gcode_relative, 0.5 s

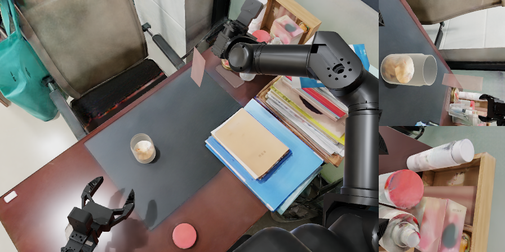R 576 -547 153, 16 -74 -65, -98 -21 0, 77. L 462 84 103, 48 -83 -27, -87 -50 0, 94. Camera 174 53 965, 32 -25 -91, -62 -78 0

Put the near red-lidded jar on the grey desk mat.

T1 G91 G1 X8.0 Y-32.6 Z-48.2 A0.1 B0.1 C-1.2 S76.4
T2 G91 G1 X0.0 Y0.0 Z0.0 A0.0 B0.0 C0.0 S94.4
